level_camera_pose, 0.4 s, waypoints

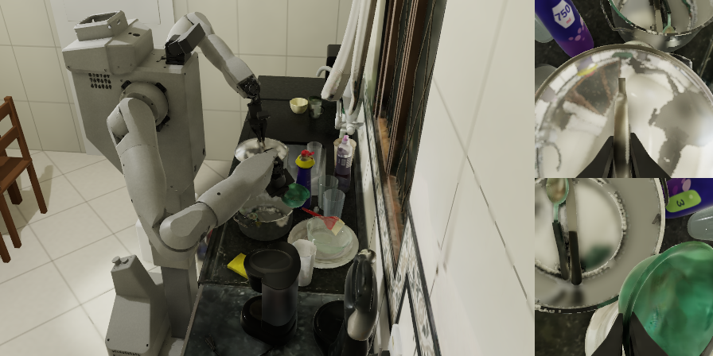R 51 1077 1468, 17 91 37, 87 -32 38, 5. L -24 1051 1822, 20 81 -55, -94 0 -33, 13. Camera 1281, 0 56 83, 100 0 0
R513769617517591537587468538005 L494763706520581445406500467013

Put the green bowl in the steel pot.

R494770629517590539585466541000 L494763706520581445406500467000
